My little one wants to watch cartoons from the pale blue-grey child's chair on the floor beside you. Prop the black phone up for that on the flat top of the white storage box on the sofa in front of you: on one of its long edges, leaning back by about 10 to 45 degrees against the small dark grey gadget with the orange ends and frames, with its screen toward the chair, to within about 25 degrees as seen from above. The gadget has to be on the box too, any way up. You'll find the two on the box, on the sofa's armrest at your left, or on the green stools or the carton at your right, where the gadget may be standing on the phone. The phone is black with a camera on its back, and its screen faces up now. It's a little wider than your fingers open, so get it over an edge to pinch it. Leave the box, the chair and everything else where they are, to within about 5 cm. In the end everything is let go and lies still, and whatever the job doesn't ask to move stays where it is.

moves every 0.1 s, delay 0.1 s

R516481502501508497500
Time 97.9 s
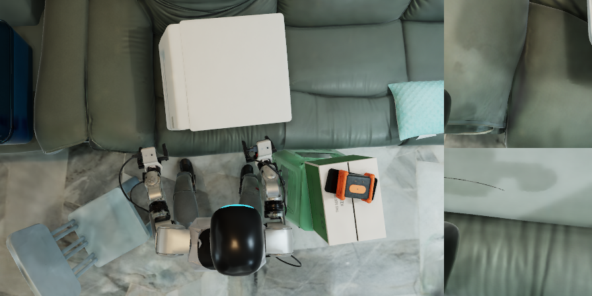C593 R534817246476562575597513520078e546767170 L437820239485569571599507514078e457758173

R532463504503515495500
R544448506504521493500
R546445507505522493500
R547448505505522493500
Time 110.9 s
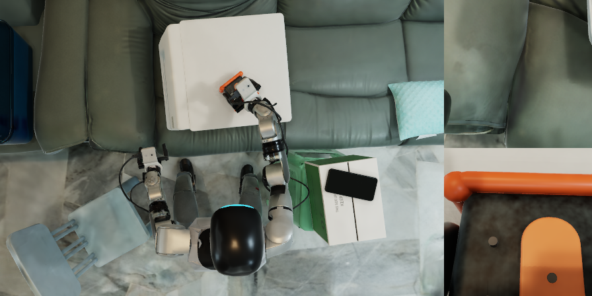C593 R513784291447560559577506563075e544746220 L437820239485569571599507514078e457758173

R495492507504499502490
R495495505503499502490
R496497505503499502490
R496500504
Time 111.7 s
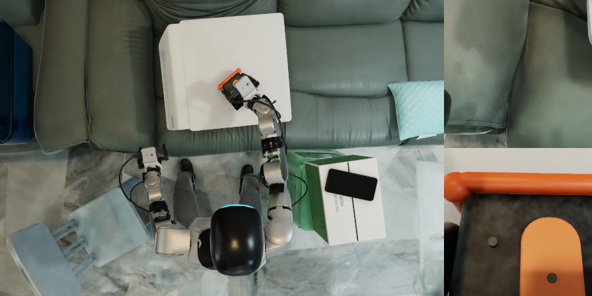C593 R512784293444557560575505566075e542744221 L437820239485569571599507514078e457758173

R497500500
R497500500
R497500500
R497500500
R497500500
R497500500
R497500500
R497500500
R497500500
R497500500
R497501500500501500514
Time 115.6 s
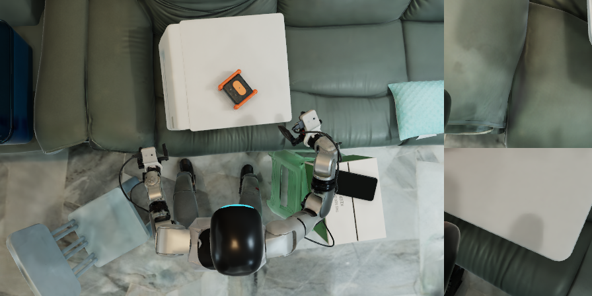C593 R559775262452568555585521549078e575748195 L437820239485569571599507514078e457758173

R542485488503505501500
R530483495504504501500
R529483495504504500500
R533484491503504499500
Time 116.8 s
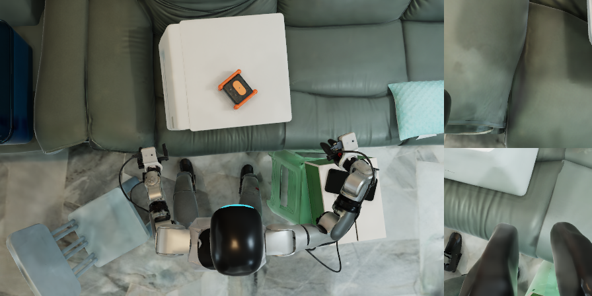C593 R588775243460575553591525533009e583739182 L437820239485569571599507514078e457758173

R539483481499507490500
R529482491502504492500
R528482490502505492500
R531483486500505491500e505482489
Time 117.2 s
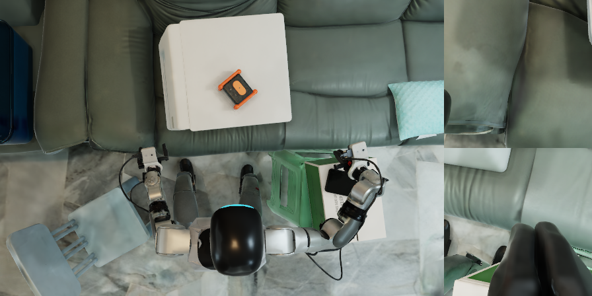C593 R597774235468580551594521526000e584736178 L437820239485569571599507514078e457758173

R538483480498507489500e505479487
R526481492502504492500
R526482493503504492500
R529482489501505490500
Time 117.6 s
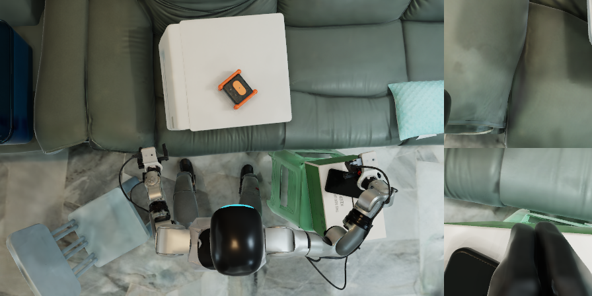C593 R606774227478586546597515518000e585732174 L437820239485569571599507514078e457758173

R537483481498506488500
R527483490501504491500
R527484490501504491500
R530485487499504490500
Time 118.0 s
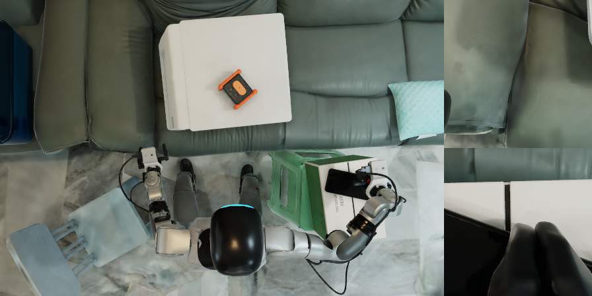C593 R615772219488590543599508511000e586729172 L437820239485569571599507514078e457758173

R534486481497505489500e502484498
R527485489499503491500e502485500
R522486494501503493500
R519486498503502493500
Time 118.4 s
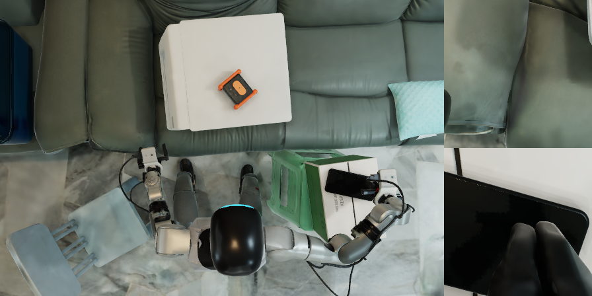C593 R623771210498593535600500504000e586726170 L437820239485569571599507514078e457758173

R519487495501502493500
R518488497501501493500
R515489498501501494500
R513490500501501495500
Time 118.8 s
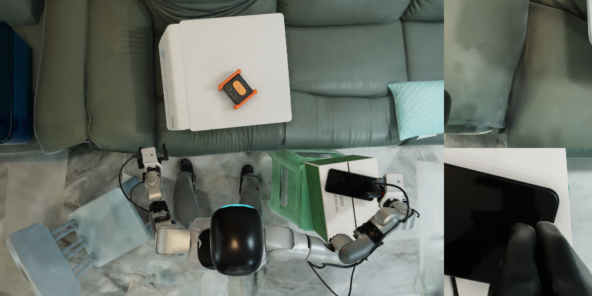C593 R628770207503594534600496500000e586725171 L437820239485569571599507514078e457758173

R511490500501500495500
R511490501501500495500
R510490501501500495500
R511490500501500495500
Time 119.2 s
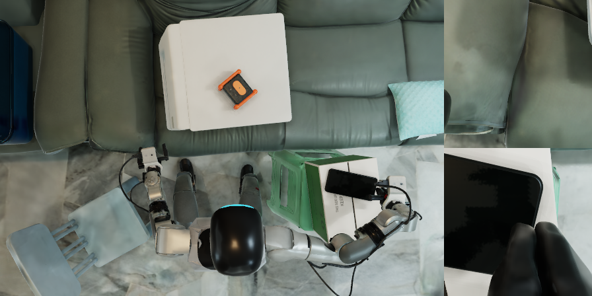C593 R630770205506594532600494499000e586724171 L437820239485569571599507514078e457758173

R509490503501499496500
R507490505502499496500e501491503
R504491506502499497500
R502491509503498498500
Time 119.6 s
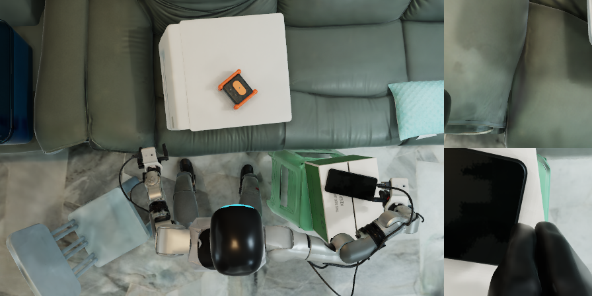C593 R633770202509595530600492497000e586723172 L437820239485569571599507514078e457758173

R501490513505498498500
R502491510503498498500
R502494506502499498500
R501497503
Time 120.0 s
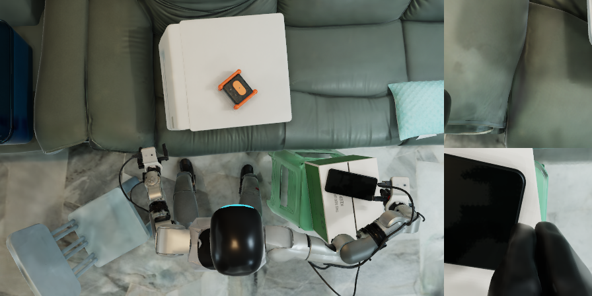C593 R633768204509594532600491498000e586722172 L437820239485569571599507514078e457758173

R501498502
hold
hold
hold
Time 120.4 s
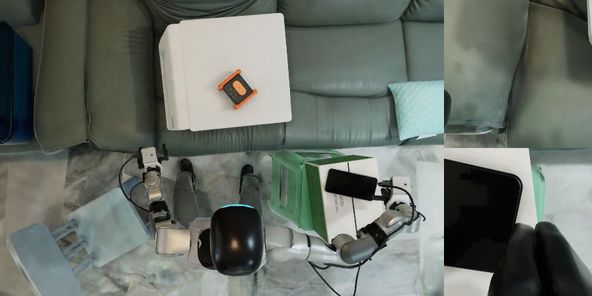C593 R633768205510594533599490499000e586722172 L437820239485569571599507514078e457758173

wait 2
R504512503506499500500
R509524506512499499500
R508530504511499499500
R505530497505500499500
R502525495
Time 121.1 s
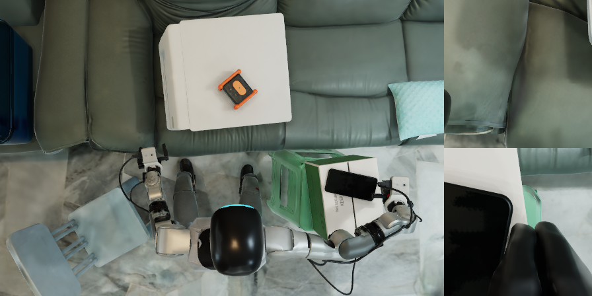C593 R635774208511589544599489498000e586727174 L437820239485569571599507514078e457758173

R501522497
R495516497
R490511497
R484504504500498500500
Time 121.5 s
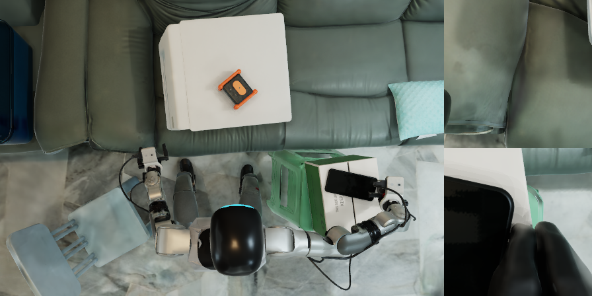C593 R635780207513589544599487498000e586730174 L437820239485569571599507514078e457758173

R479504509502498501500
R475504512503496502500
R471504514503495503500
R470504512502495504500
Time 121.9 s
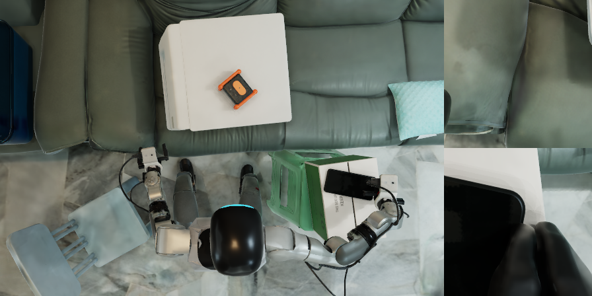C593 R632780209517588545598481500000e585730167 L437820239485569571599507514078e457758173

R474504508501497502500
R471504509501496504500
R473504507501496503500
R471504507501495504500
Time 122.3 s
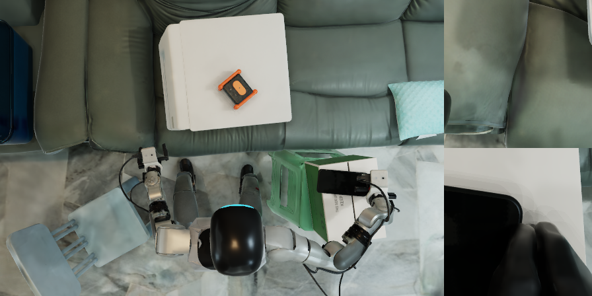C593 R625780214516587547598480504000e583732164 L437820239485569571599507514078e457758173

R475504504501496502500
R472504505501496503500
R471503504501496502500
R478503502500497503500
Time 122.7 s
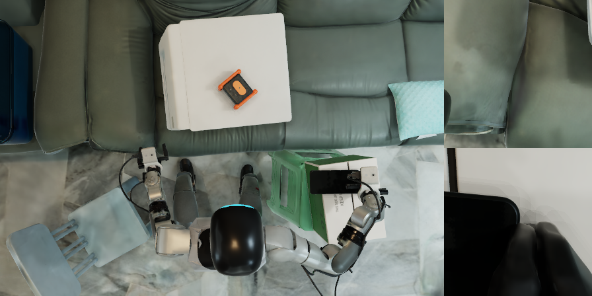C593 R619780217516586549597477508000e582733161 L437820239485569571599507514078e457758173

R487504498499499503500
R497499497499500503500
R502494497499500503500
R502483498
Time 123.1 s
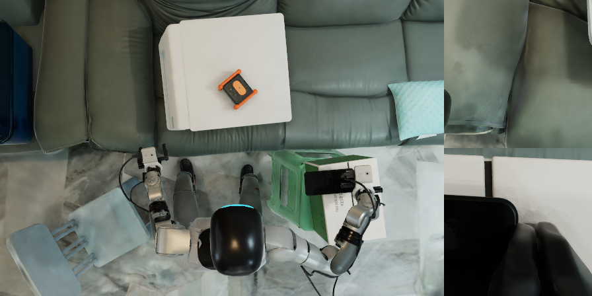C593 R615780217513586549597479510000e582733160 L437820239485569571599507514078e457758173

R503472499
R502476501
R501486503
R501494502
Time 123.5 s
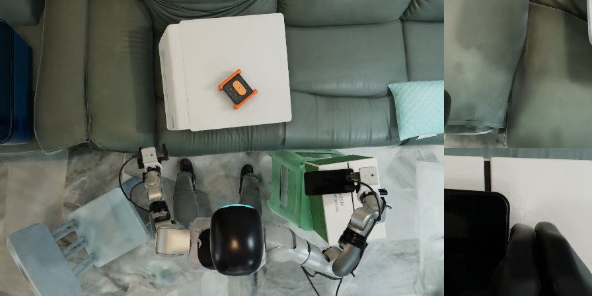C593 R616774216511587548598481511000e583730160 L437820239485569571599507514078e457758173

R500497501
R501497501
R501497501
R501498501
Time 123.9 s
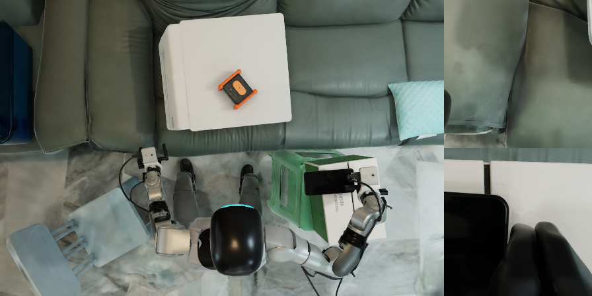C593 R616773216511587548598481510000e583729160 L437820239485569571599507514078e457758173

hold
hold
hold
R495497494502499492500
R491495489503497484500
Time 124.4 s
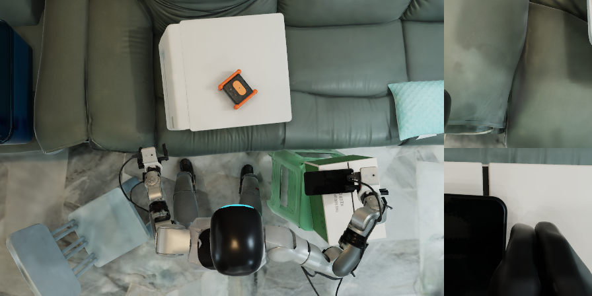C593 R616773216512586549598481510000e582730159 L437820239485569571599507514078e457758173

R488492486503495477500
R488489489504494475500
R488489489504495475500
R488489489504495475500
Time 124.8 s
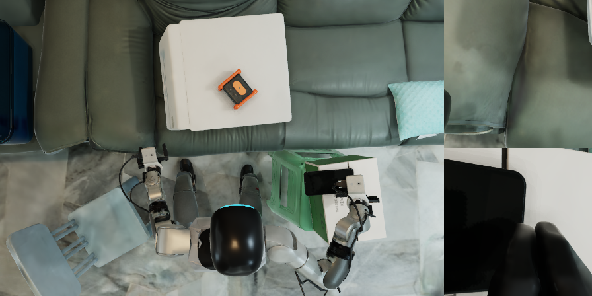C593 R612771211529580553590459513000e576732149 L437820239485569571599507514078e457758173

R487490488503494475500
R486491488503494475500
R485491489503494475500
R485491489503493476500
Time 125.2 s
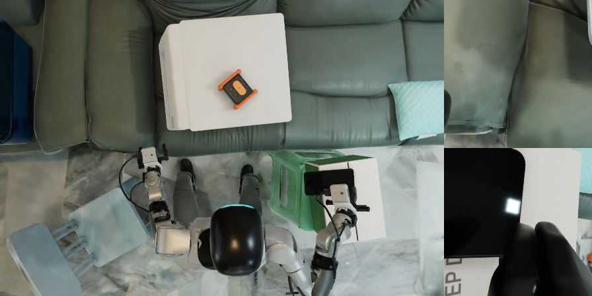C593 R608768206548567556574434514000e567732140 L437820239485569571599507514078e457758173

R484492488503493476500
R483492489504493476500
R480493490504493477500
R478495489504492477500
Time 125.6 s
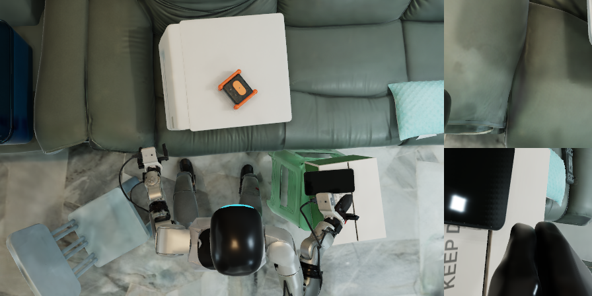C593 R604765201563549561551415515000e557729134 L437820239485569571599507514078e457758173

R476497489504491478500
R474500489505491478500
R470505489505490480540
R465509489506489481540
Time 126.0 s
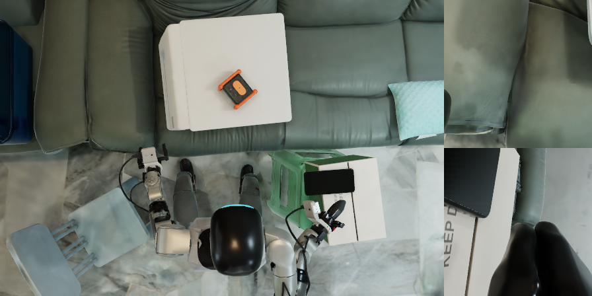C593 R598763197568526568524404513005e549727131 L437820239485569571599507514078e457758173

R461517492506486487530
R458523495506485491511
R460524497506486495500
R465523498505489499500
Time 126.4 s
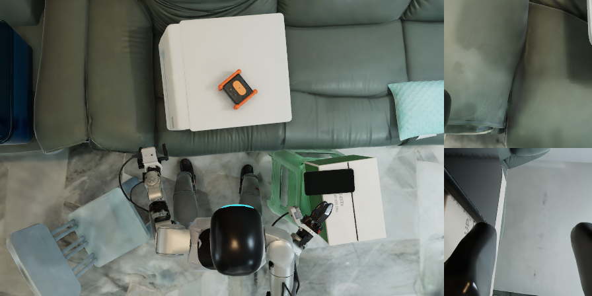C593 R587767195561508579503400508039e544730131 L437820239485569571599507514078e457758173

R471520498503490501500
R475517499502492502500
R479515499502493502500
R481512499502495503500
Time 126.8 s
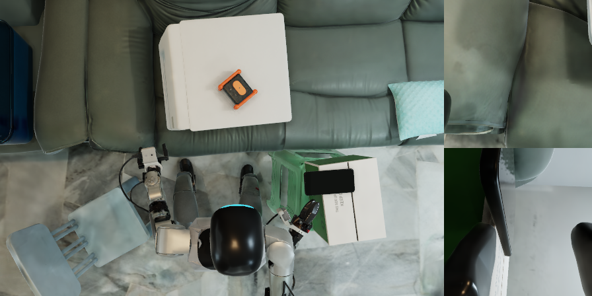C593 R579773195552503585500400503040e544734132 L437820239485569571599507514078e457758173

R483511498501496503500
R485509498500496503500
R486508499501496503500
R486508499501496503500
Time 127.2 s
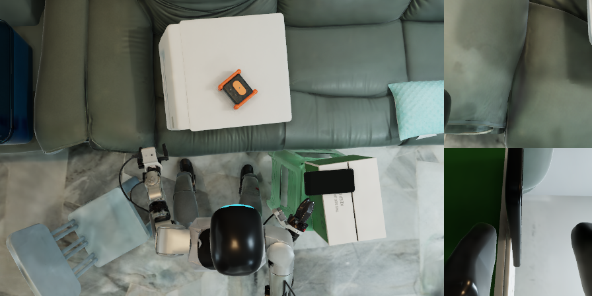C593 R576776195548501588500400501040e544737133 L437820239485569571599507514078e457758173

R486508499501496503500
R487507499500497502500
R489505499500498502500
R491503499
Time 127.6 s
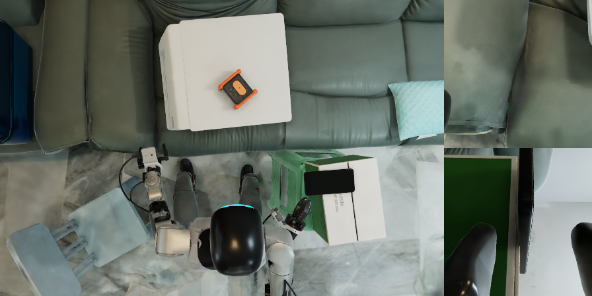C593 R574777196545500589500400500040e544738134 L437820239485569571599507514078e457758173

R493502498
R493502498499500503500
R493502498499500503500
R494501499
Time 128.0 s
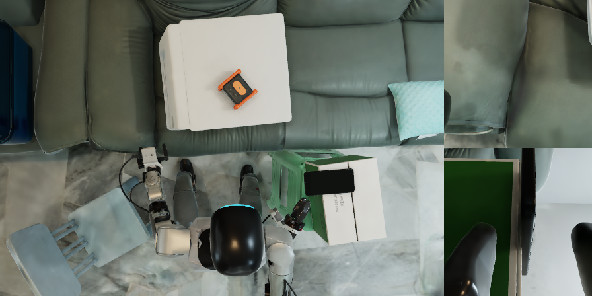C593 R573778195545500589501400500040e544738134 L437820239485569571599507514078e457758173

R496501500
hold
hold
hold
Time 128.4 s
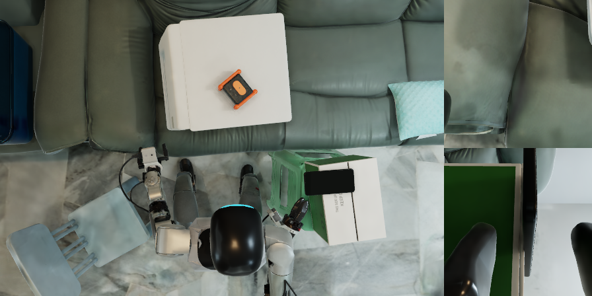C593 R572778195545501589502400501040e544738134 L437820239485569571599507514078e457758173

hold
R504500507
R508500514
R511500520
R513500521
R514500520
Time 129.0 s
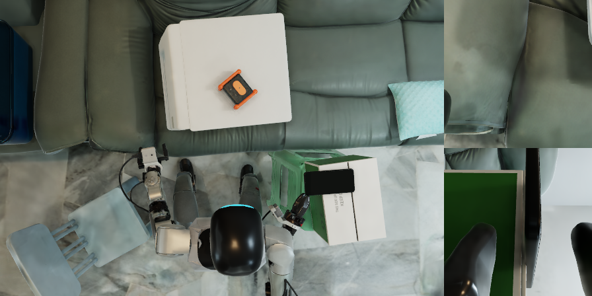C593 R573778200544502590502400501040e545740135 L437820239485569571599507514078e457758173

R514499520
R510499513501500500460
R506498507501500500460
R503499502501500500474
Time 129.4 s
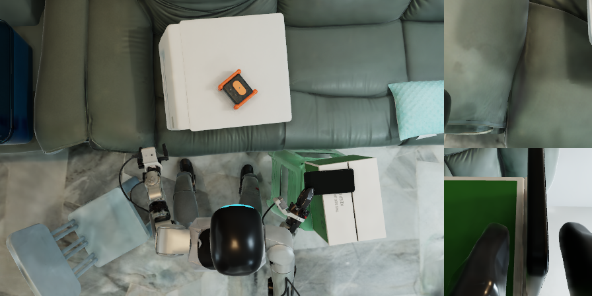C593 R577779206544502590502400501018e547743137 L437820239485569571599507514078e457758173

R502499501500500500492
R502500501500500500492
R502500501500500500492
R501491501
R501483500
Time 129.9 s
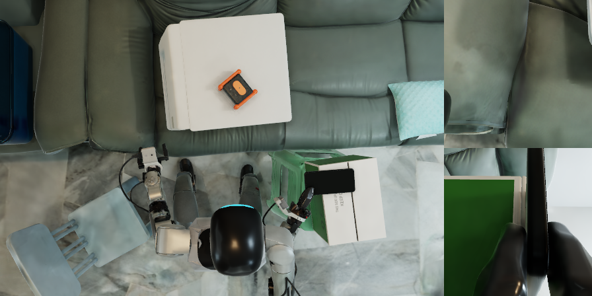C593 R577778206544502590502400501009e548742136 L437820239485569571599507514078e457758173

R501475501
R501471502
R501476504504500498492
R500485503503500498492
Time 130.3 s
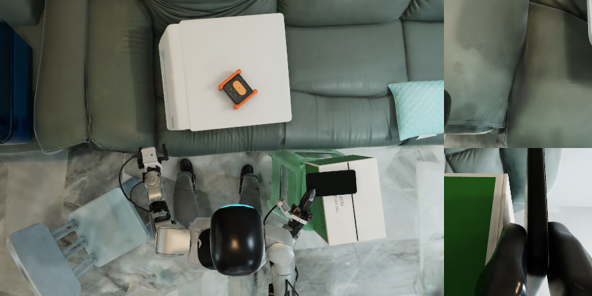C593 R577773205544505589504400503009e547738134 L437820239485569571599507514078e457758173

R501492502503500498492
R501493501503500498492
R501494501503500498492
R501494501502500498492
